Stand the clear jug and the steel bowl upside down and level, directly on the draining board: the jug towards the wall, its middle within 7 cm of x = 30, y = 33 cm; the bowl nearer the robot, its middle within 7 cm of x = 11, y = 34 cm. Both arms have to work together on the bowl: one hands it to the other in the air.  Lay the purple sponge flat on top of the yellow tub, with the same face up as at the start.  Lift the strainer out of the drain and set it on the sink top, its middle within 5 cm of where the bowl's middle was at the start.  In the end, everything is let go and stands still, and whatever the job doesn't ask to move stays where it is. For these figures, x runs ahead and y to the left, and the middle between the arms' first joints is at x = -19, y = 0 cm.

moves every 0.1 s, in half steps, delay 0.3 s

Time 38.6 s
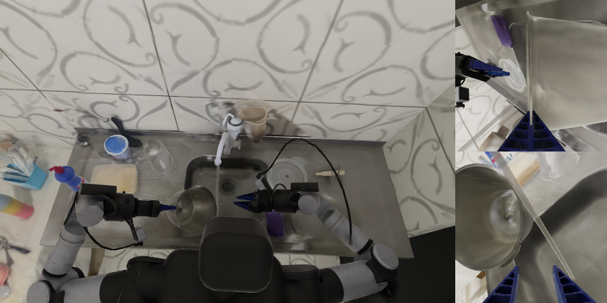C561 R511749328410537521540554575036e615713264 L454730315577563509438573529002e375715253

R523500493498502496500 L478502501515510502498
R523504493494502494540 L474504500517512503498
R524504496492504490540 L471502501522514507498
R521504497492504490540 L476502501520512505498e501500491
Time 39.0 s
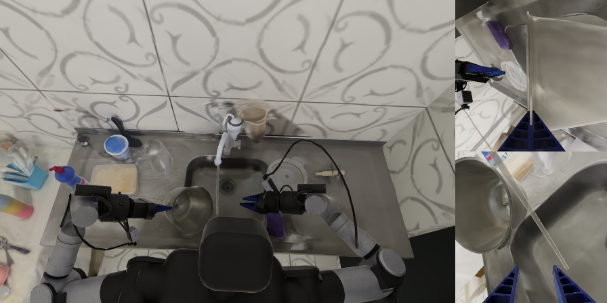C561 R517749327411540522542554573036e617710260 L450730315577563510439567542002e376717252

R517502499493504489535 L476502501521514504498e500498488
R517504499490504486522 L471504498523516505498
R511502497493504489509 L477504500517510503498
R513504498491504488500 L477504500518512504498
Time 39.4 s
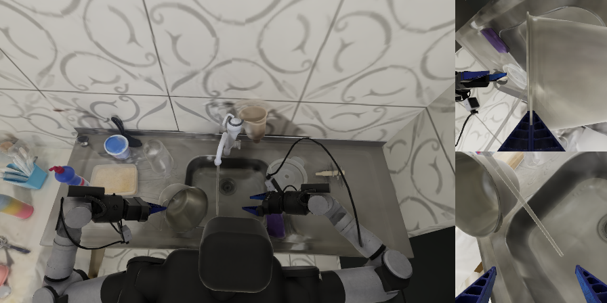C561 R522751326414546522548556568088e618705259 L445730315576564512442558558002e377719250

R515506498487506483500 L472506499526518507498e499496483
R512502500493504489500 L480502502518510504498e494486482
R511502497493502489500 L482504498517510506498
R518508497487506483500 L478506498528516508498
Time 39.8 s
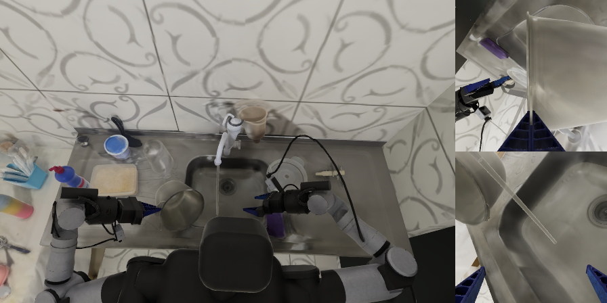C561 R525752326420556522556556561103e618699261 L440731315575564514448545572002e377721248

R521506501488508481500 L472508499531518507498
R520506498487506483500 L474506500531518507498e501494475
R520506498486506482500 L474506500532516508498e499486467
R520504503486508482500 L474510496531514510498
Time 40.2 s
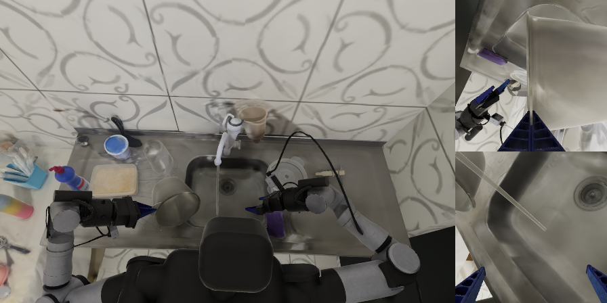C561 R528753326428566520565554554103e618695263 L436732315574565518455529584002e378721245

R518504502487508483500 L476510497531514510498
R521506501488506481500 L478510498533514511498e508502472
R521506501486506482500 L479510499533514511498e507496466
R518506502486508482500 L479514496530512512498
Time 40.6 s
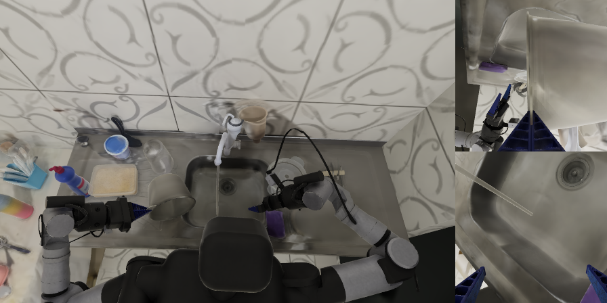C561 R533755325439577516574550544103e617693268 L431733314573564524465504594002e379722241

R520506503487508483500 L479514496531512515498
R519504500487506483500 L480514495533512516498e513506468
R521506501486508482500 L482516496533512516498e513500463
R520506503486508482500 L480520495531512515498
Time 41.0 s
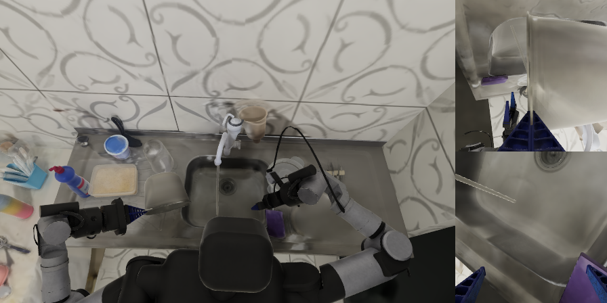C561 R537756324451586510583544535103e615694274 L426736314570563533475478594002e381724235

R520506503487508483500 L480520495531512515498
R518504502487508483500 L482520496528510515498e518510471
R511502502491504488500 L488514497518506509498e509494475
R510502504495504490500 L489518495515506509498
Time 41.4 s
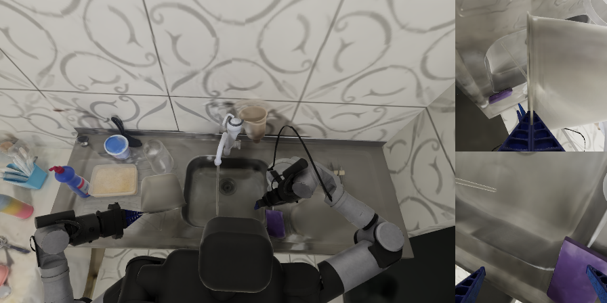C561 R542758324463593502590535525103e611694280 L422739314567561542488453588002e385727229

R513504501491506488500 L489522495521508511498
R512504500490504489500 L489522495520506510498
R511504502492504490500 L489520495518506509498e518506478
R513504501491506488500 L488522497520506510498e518504476
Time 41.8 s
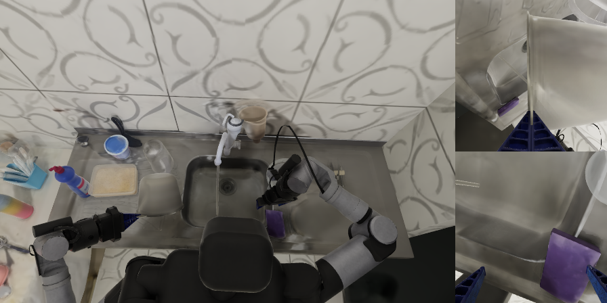C561 R545759324472596497594528519103e609695285 L419742313565559548498439579002e388729225

R513504501491506488500 L487526494521504508498
R508502503495504492500 L493518496511502505498
R508502503495504492500e491482511 L495518497511502505498
R511502502492504490500e488478516 L493524496516506508498
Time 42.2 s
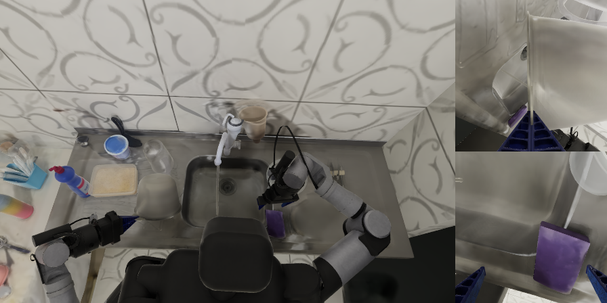C561 R548760323480598491597521514103e606695289 L416747312563556554506427568002e393732221

R513502501492504490500 L490526496516504508498e521510485
R509504501494504491500 L492520497513502506498e514502485
R506502501495504492500 L494520494510502506498
R506502501495502492500 L496518495510502506498
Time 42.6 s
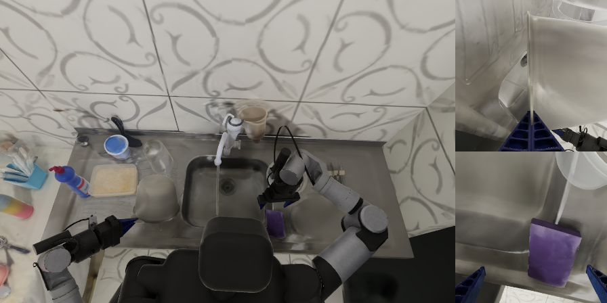C561 R550760323486598486598515511103e603693292 L414751312561553559512420559002e398736219

R506502501495502492500e489478510 L495518497511502505498
R506502501494504494500e490474508 L495518497511502505498
R510500504497504493500 L497516498510502504498
R508502503496502495500 L499514497507502504498
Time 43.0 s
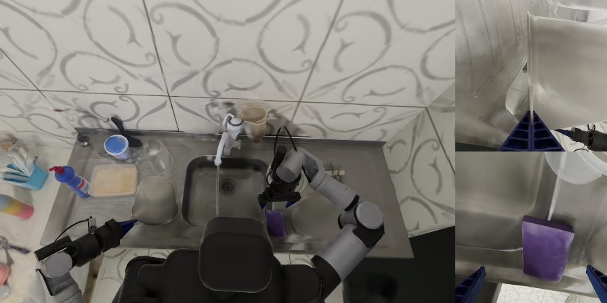C561 R552761323491598482599511508103e601693294 L413754311559550563517416551002e401737216

L501510498
R502500501499502497500e495482504 L501508498503502502498
R503500499498502496500e492478505 L499510497506502501498
R506500501 L499510497506502501498
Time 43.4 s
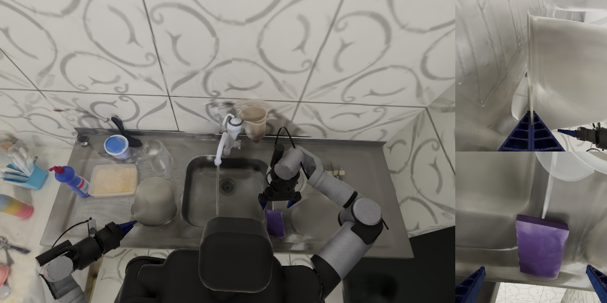C561 R553762323494598479600507506103e600690295 L412757311558548566520413545002e405740216

R503500502498500496500 L499510497505502503498
R502500501 L501508498e504498493
R502500501499502497500 L501508498503500502498e504496493
R503500502e493482503 L501508498
